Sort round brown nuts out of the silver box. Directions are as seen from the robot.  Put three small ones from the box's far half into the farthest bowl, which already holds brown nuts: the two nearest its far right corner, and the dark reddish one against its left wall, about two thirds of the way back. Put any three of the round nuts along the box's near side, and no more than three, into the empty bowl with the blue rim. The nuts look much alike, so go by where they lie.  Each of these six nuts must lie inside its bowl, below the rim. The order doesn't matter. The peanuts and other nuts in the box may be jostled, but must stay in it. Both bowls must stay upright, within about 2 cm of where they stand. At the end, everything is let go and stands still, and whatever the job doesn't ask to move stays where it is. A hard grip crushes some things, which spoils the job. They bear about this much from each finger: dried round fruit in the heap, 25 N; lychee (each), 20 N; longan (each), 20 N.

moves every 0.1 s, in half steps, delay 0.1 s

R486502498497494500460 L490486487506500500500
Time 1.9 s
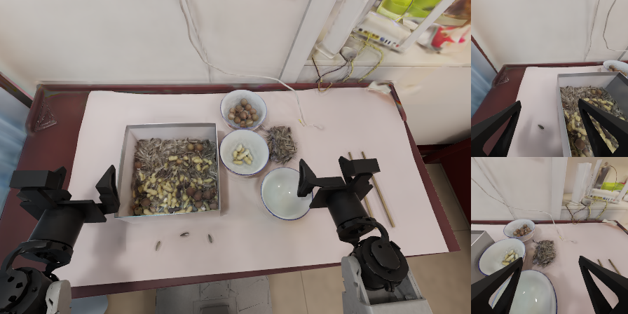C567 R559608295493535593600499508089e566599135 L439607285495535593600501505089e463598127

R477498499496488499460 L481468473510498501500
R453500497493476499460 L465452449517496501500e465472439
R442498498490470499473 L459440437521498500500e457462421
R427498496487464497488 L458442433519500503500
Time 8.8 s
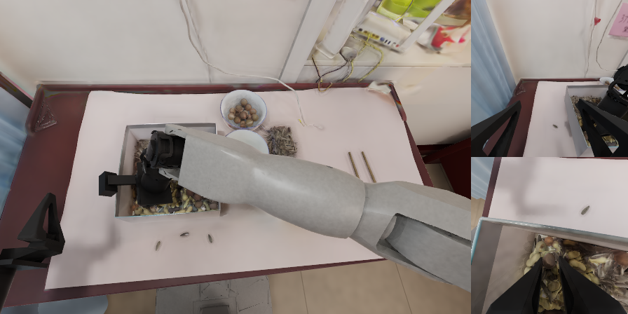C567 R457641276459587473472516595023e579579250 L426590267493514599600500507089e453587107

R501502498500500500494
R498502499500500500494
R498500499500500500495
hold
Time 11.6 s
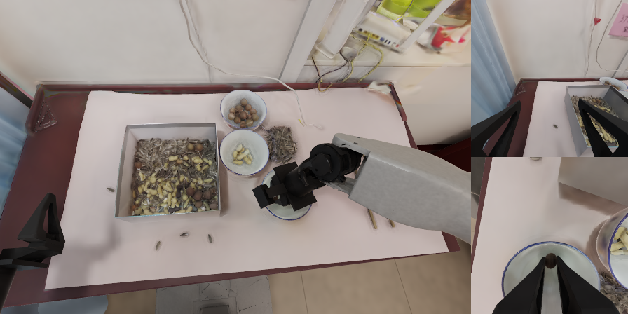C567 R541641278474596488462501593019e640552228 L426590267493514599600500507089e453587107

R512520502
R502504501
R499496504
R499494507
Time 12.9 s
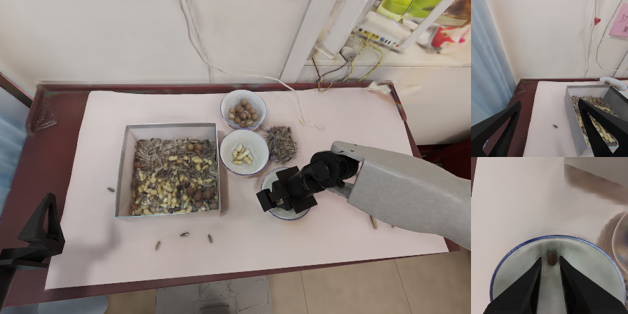C567 R542643278474596488461501592028e640552228 L426590267493514599600500507089e453587107

R467428511497504503500
R456408515497506503500
R438402521496508505500
R424404525495510506500
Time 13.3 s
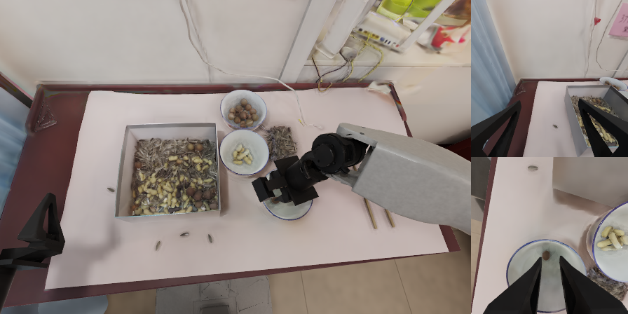C567 R535627281473595487466503594028e638551232 L426590267493514599600500507089e453587107

R400428528492510509500
R385448528492510509500
R376476532492512509500e412556551
R373492532491514511500e404562545
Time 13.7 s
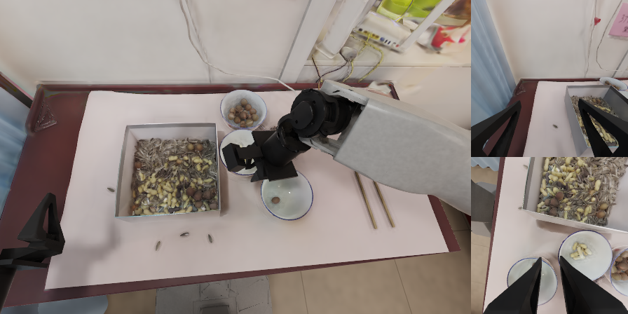C567 R518615288467593487473504596028e629554241 L426590267493514599600500507089e453587107

R372510525488514511500
R368514522489514509500
R372514525492512509500
R374514525492510509500
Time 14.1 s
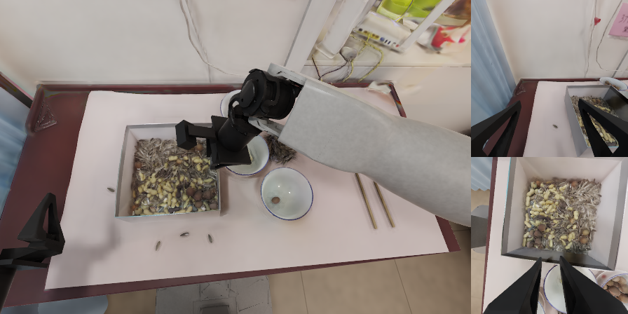C567 R492616295459590485483508598028e609565249 L426590267493514599600500507089e453587107

R389522519492510506500
R402528514492508506500
R409536509495506506500
R411540509496506505500
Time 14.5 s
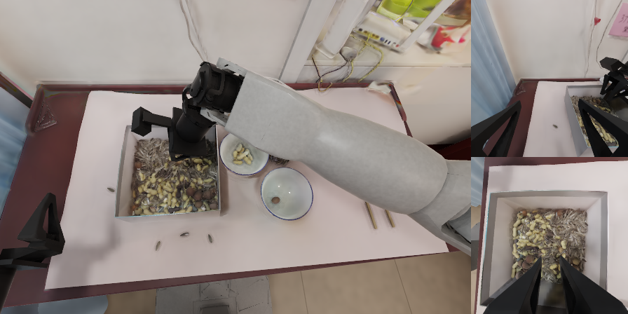C567 R474620300455588485488510599028e592571253 L426590267493514599600500507089e453587107

R415542507495506503500
R415540507496504505500
R431528504496502505500
R449522501496502505500
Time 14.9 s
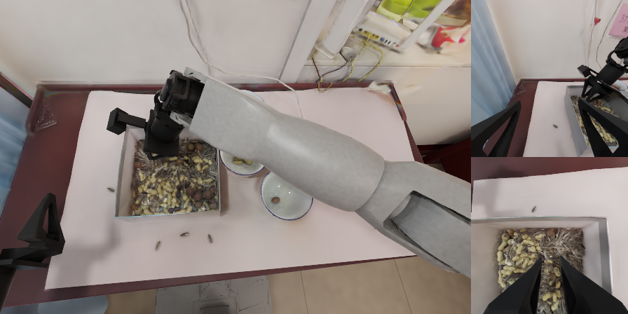C567 R458628303452587485492512599028e577576254 L426590267493514599600500507089e453587107

R472518500
R490522497
R498524493
R498522493
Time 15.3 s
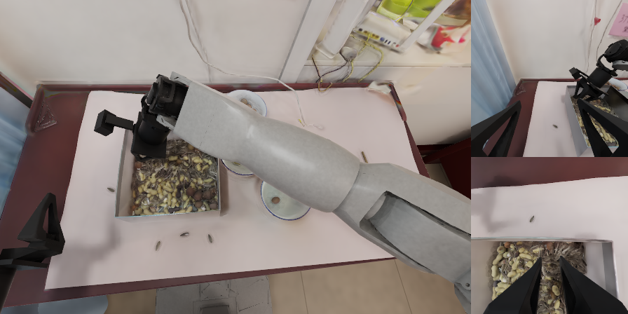C567 R454631303451586485492513599028e572577253 L426590267493514599600500507089e453587107

R497518495
R495516496
R495510496
R495506493
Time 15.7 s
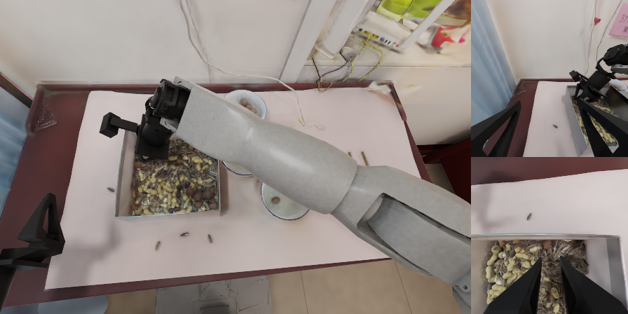C567 R454634303451586485493513599028e572578252 L426590267493514599600500507089e453587107

R497504495
R498504496
R500504494
hold
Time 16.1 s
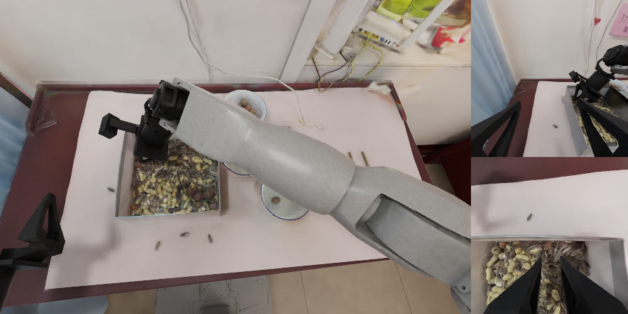C567 R454634303451586485492513599028e571578252 L426590267493514599600500507089e453587107

hold
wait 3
R496504499
R491506498
R491506498
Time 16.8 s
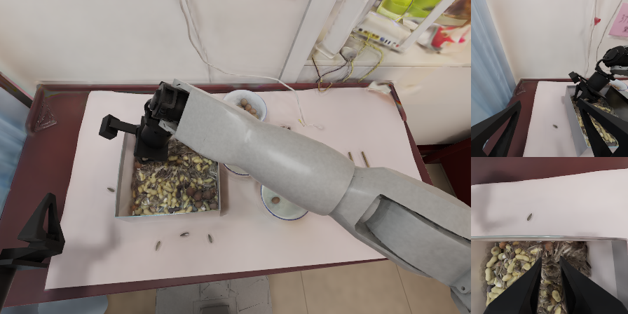C567 R453635303451586485493513599028e571579252 L426590267493514599600500507089e453587107

R490508494
R488510495
R491508495
R491508495
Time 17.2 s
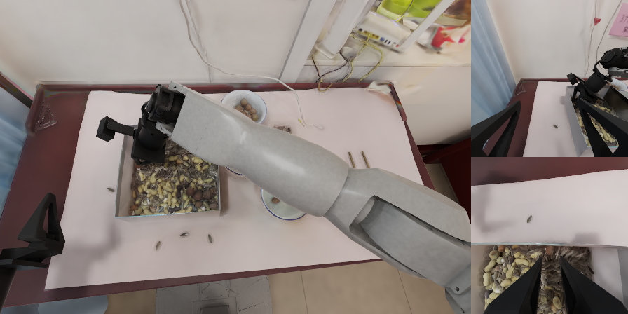C567 R451636302451586485493513599028e569579252 L426590267493514599600500507089e453587107

R490508497501500498500
R491506498
R490506494
R488508495
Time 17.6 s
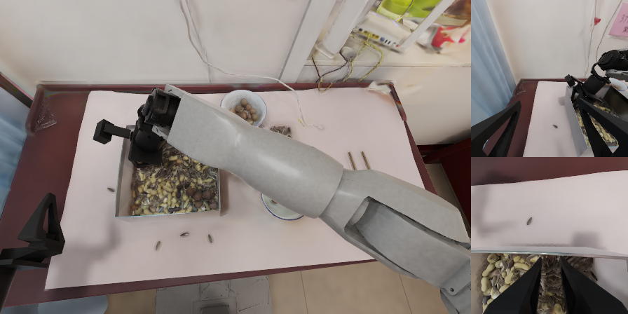C567 R449637301451586485492513599028e567580251 L426590267493514599600500507089e453587107

R491508498
R497512497
R501514498
R501512498
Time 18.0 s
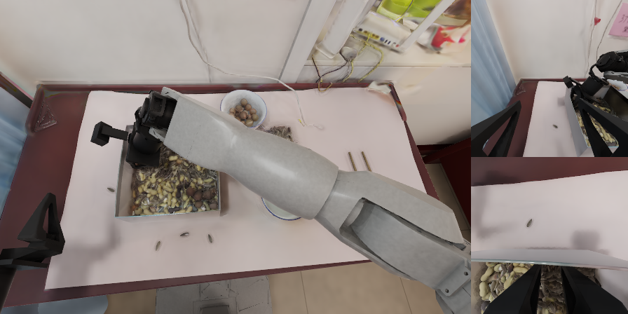C567 R449638301451586485493513599028e566580251 L426590267493514599600500507089e453587107

R500514497e500496503
R498514499e499496504
R500510500
R502512501
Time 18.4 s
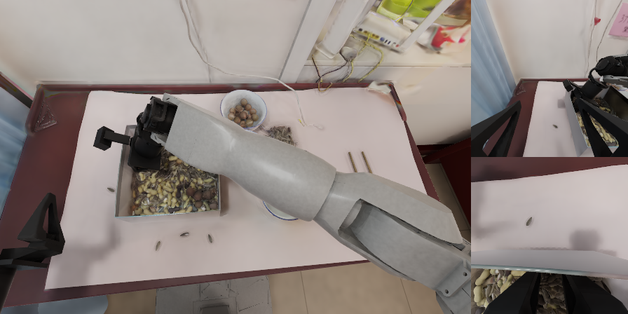C567 R449641300451586485493514599028e566580251 L426590267493514599600500507089e453587107

R502516501
R500500500
R500500500500500500500
hold
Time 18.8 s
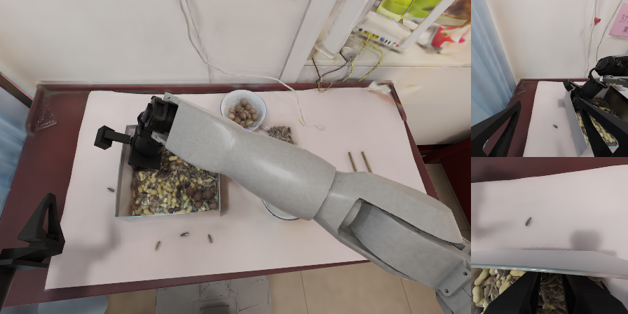C567 R449641300451586485493513599028e566580251 L426590267493514599600500507089e453587107

hold
R500504497500500500495
R500506497500500500495
R500506497500500500494
R500506497498500499494
